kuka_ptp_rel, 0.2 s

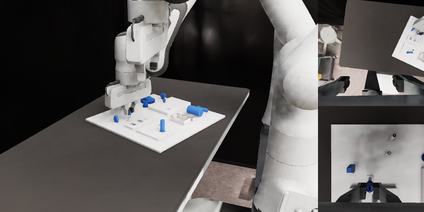R joints 9 31 5 -123 -6 154 89, 541 -102 48, 0 0 -100, -41 -91 0, 12. L joints 1 -38 0 -157 1 120 44, 335 261 316, 1 1 -100, 4 -100 -1, 78. Camera 75 988 530, 29 -89 -37, -95 -31 0

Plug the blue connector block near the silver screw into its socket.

R: PTP_REL {A1 0.15, A2 0.76, A3 -0.16, A4 0.28, A5 -0.04, A6 0.48, A7 0.02}
R: GRIP(0.0)
